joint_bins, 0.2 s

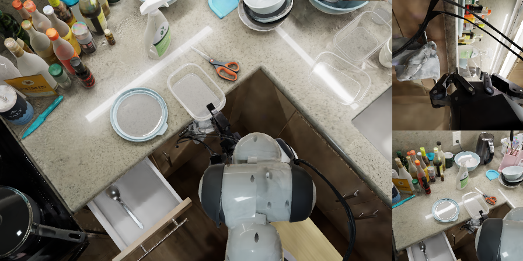R joints -35 45 -10 -133 145 88 -81, 526 -320 29, 99 -11 -1, 1 0 100, 59. Camera 221 -22 1258, 22 -17 -96, -62 -78 0

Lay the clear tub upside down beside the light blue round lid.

128 126 128 127 128 129 128 54
